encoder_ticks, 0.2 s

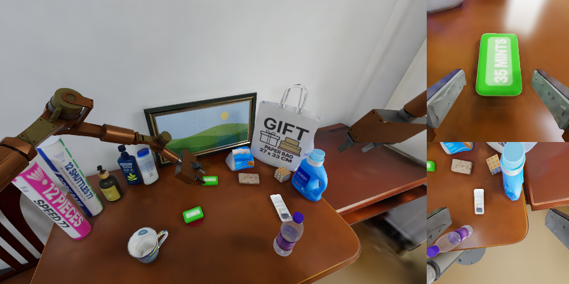R joints 59 33 -62 -109 118 47 39, 496 -446 362, 31 16 -94, 13 -98 -13, 84. L joints -8 81 -143 61 -5 30 85, 665 55 42, 2 -70 -71, -100 -2 0, 57. Base. Camera 71 2 716, 79 0 -61, 0 -100 0
2725,2422,1338,805,3391,2577,2492,84,1962,2966,416,2740,1995,2387,3016,57,0,0,2048

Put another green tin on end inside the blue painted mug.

2725,2422,1338,805,3391,2577,2492,84,1962,2967,415,2734,1995,2387,3016,74,0,0,2048
